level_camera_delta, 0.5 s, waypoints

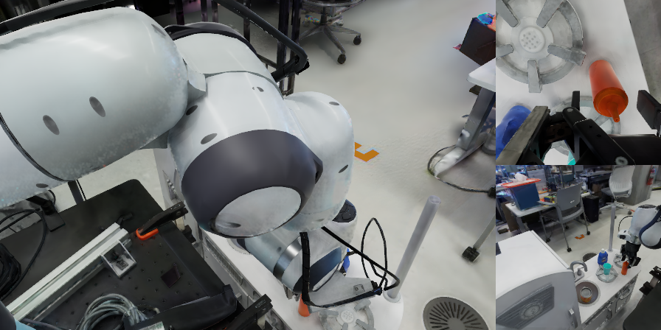R 146 825 472, -3 99 10, -96 0 -27, 61. Camera 913, 0 66 75, 100 0 0

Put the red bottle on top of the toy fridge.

R500500500500501500461
